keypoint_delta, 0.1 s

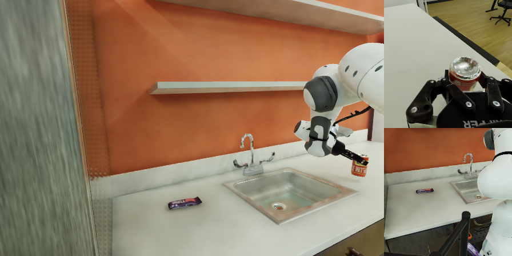R 808 330 881, 85 51 -13, -14 0 -99, 57. Camera 541, -1 14 99, 100 5 0

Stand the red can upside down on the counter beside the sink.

R495514523506477466520478545
